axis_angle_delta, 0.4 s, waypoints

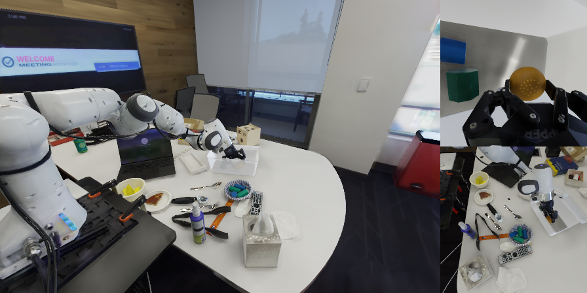R 796 -231 45, 30 -38 -87, 32 -82 47, 71. Camera -55 -627 654, 75 47 -46, 52 -85 -2

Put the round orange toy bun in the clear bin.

position: 0.9 0.3 -0.5; rotation: 0.63 -0.65 -0.43 2.4; gripper: 3.1
